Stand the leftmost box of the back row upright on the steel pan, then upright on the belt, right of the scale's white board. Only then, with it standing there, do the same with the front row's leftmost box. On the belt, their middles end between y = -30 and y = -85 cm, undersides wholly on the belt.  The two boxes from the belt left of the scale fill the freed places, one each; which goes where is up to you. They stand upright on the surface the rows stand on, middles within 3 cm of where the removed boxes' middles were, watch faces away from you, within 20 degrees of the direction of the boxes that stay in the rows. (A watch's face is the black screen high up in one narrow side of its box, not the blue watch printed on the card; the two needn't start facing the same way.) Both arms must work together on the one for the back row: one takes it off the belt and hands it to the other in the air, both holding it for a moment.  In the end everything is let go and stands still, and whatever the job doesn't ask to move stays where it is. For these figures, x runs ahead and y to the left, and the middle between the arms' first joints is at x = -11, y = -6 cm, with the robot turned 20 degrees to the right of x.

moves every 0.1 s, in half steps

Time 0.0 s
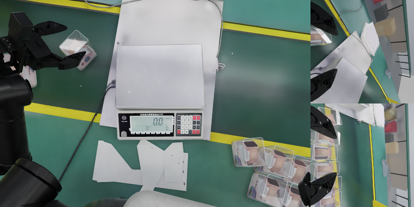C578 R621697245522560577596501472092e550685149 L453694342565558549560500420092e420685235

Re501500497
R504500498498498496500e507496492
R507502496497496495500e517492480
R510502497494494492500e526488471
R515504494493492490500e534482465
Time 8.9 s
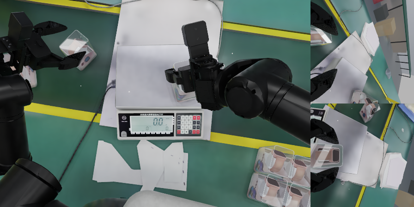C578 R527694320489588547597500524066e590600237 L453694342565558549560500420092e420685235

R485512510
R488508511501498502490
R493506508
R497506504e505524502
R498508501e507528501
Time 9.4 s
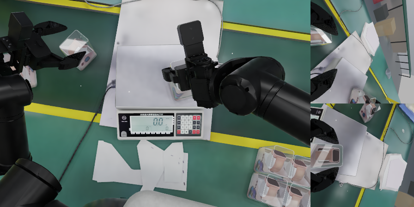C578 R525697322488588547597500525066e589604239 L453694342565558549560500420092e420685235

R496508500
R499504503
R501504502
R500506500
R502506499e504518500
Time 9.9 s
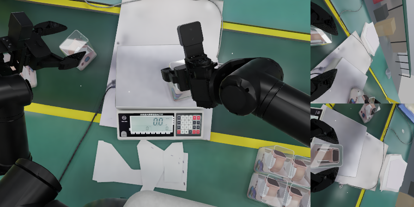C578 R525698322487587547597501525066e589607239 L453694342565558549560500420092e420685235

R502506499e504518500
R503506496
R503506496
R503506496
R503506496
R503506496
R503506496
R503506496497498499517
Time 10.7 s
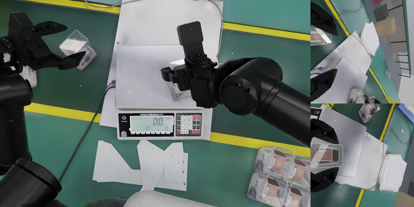C578 R525698322487587547597501525067e590608239 L453694342565558549560500420092e420685235

R503506496497498499517
R503504496499500498515
R499500498500500500507
hold
hold
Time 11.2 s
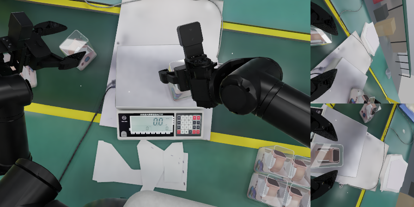C578 R525699322487588547597501525083e590608239 L453694342565558549560500420092e420685235

hold
hold
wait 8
R500500500500500500460
R500500500500500500460
R500500500500500500460
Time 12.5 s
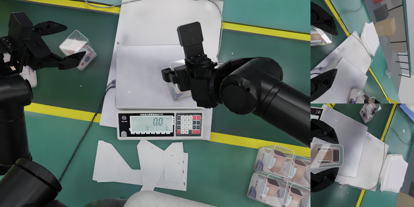C578 R525699322487588546597501525066e590608239 L453694342565558549560500420092e420685235

R498500501500500500460
R504486498500500500460e509508495
R510474497500502500460e513504491
R535466498503506501490
R554468492501506502490
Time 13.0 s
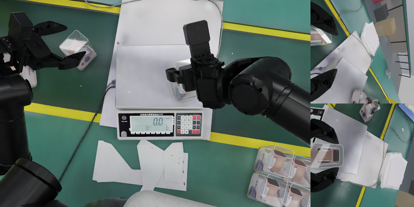C578 R530694320488588546597501523066e594608236 L453694342565558549560500420092e420685235

R555474494
R554484492502506499490
R562496489502506499490
R573502489502508499490
R546502492
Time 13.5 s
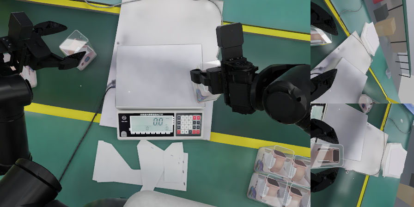C578 R546692318491588548598500517066e603607228 L453694342565558549560500420092e420685235

R543502491500504500490
R557502489500504500490
R578504489500508500490
R546502492
R544508493502504499490
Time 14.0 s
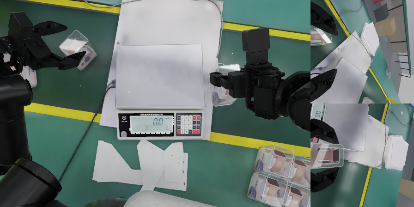C578 R559693316493588548599501514066e609607221 L453694342565558549560500420092e420685235

R555512490502504499490
R574518487499508498490
R543512491
R541516492500504500490
R554524490500506500490
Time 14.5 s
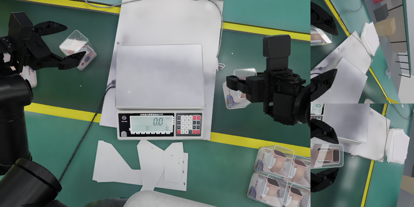C578 R572697313495587548600500510066e613608215 L453694342565558549560500420092e420685235

R571534486500508500490
R541522492
R544520493500506500490
R553524493500506500490
R572532488500510500490
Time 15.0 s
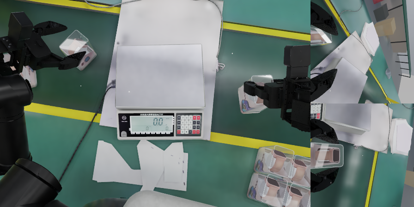C578 R586703310497588548600501505066e616611209 L453694342565558549560500420092e420685235

R544522493500506500490
R544522493500506500490
R553524493
R572532488499508498490
R546522492500506500490
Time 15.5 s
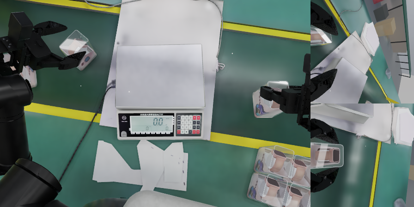C578 R599710308500588548600501500066e618613205 L453694342565558549560500420092e420685235

R541520492500506500490
R554526492502506499490
R571532489502508499490
R545522491500506500490
R541524492500506500490
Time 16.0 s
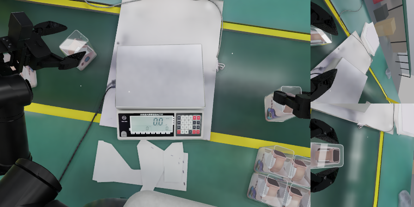C578 R611715306502587548600501495066e619616202 L453694342565558549560500420092e420685235

R547530496500506500490
R557536489499508498490
R539526493
R522524495
R517526498500504500490
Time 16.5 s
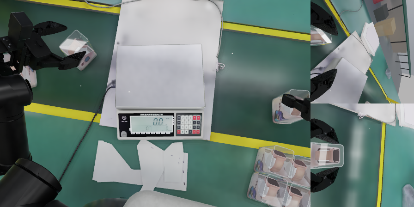C578 R621722304504588548600500491066e619619202 L453694342565558549560500420092e420685235

R513526498
R507522501
R505516502
R505514502500502500490
R504508503
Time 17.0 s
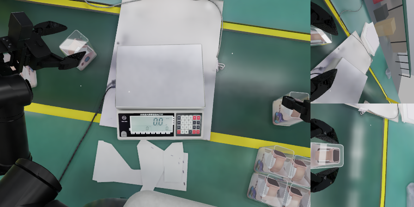C578 R622727303505588547599501489066e619621203 L453694342565558549560500420092e420685235

R501508502
R502510504
R501512502
R501508502
R499506503
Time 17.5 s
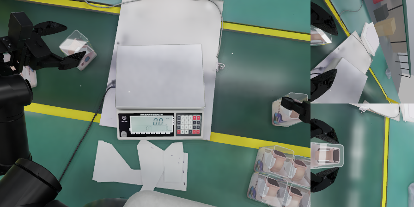C578 R623729303505588547599501489066e618622203 L453694342565558549560500420092e420685235

R500504504
hold
hold
hold
R499500503502500499516
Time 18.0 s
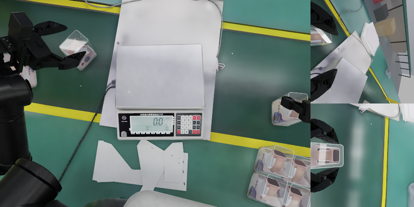C578 R623729304505588548599501489067e618622203 L453694342565558549560500420092e420685235

R500500500502500499516
R499490498500500500514
R501478497500500500506
R494448483
R487426466
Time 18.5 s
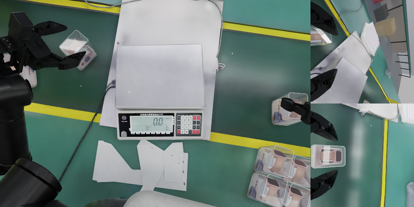C578 R622723301505588547599500489081e620619199 L453694342565558549560500420092e420685235

R478422448
R470428437
R471444439
R475450452
R485470474
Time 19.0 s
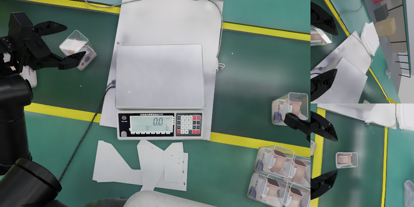C578 R616710287505588548599500489081e624613183 L453694342565558549560500420092e420685235

R495486494
R498496501
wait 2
R499502489e500500491
R500514460497504499500e501506468
R499530420495508498500e501514436
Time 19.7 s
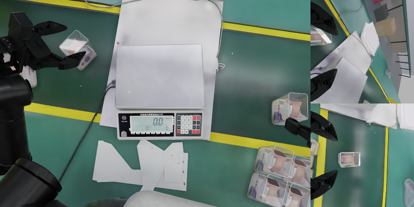C578 R616710281507588547599499487081e624614176 L453694342565558549560500420092e420685235

R486538386496510500500e496520405
R471538364496510500500e487522383
R451532357496512502500e475522373
R437518364499514503500e463518371
R429504375502516504500e452514376
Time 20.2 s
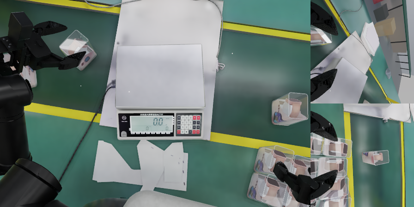C578 R607716248513588545597498475081e618619148 L453694342565558549560500420092e420685235

R428490395504516503500e445508389
R430482417502512504500e445506407
R443478446504510503500e454504432
R468484472503506501500e470500459
R485494488e487498484
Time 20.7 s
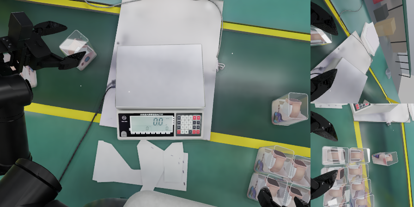C578 R595712232516588545594500467081e608620129 L453694342565558549560500420092e420685235

R496500497
hold
hold
hold
R505512513496500488500
R510522529493500477500
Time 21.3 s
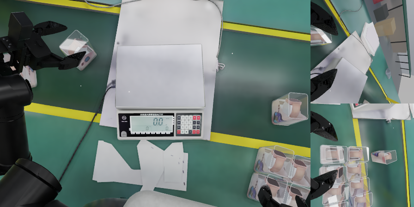C578 R597713234522587544594494466081e611620134 L453694342565558549560500420092e420685235

R502530526490498476500
R500530518491498478500
R499528512491498482500
R498520505493498490500
R498516501496498493500
